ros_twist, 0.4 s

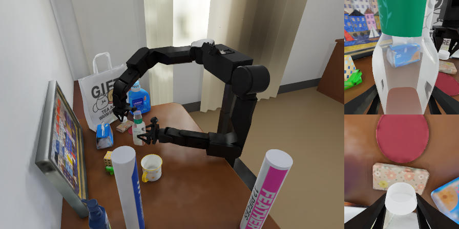R 615 -268 68, 0 1 -100, 71 70 1, 42. L 557 -45 104, 81 -58 -10, -59 -81 0, 62. Base. Camera 735 830 826, -31 -76 -56, -93 38 0

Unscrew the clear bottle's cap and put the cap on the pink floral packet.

right_twist: {linear: {x: 0.014, y: 0.006, z: -0.004}, angular: {x: 0.02, y: -0.05, z: 0.01}}
right_gripper: {position: 0.000}
left_twist: {linear: {x: -0.001, y: -0.001, z: -0.017}, angular: {x: -0.03, y: -0.01, z: 0.00}}
left_gripper: {position: 0.022}
cmd_vel: {linear: {x: 0.000, y: 0.000}, angular: {z: 0.000}}
